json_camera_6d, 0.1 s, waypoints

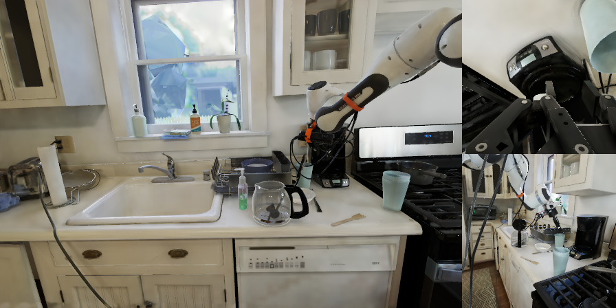R 425 -2 1045, 30 74 60, -78 -16 60, 36. Camera 453, -4 -97 -23
{"arm": {"position": [0.425, -0.002, 1.045], "rotation": [-0.542, 0.650, -0.533, -0.784, -0.164, 0.598], "gripper": 0.036}}

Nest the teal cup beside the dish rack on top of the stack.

{"arm": {"position": [0.402, 0.002, 1.083], "rotation": [-0.556, 0.672, -0.488, -0.767, -0.189, 0.614], "gripper": 0.036}}
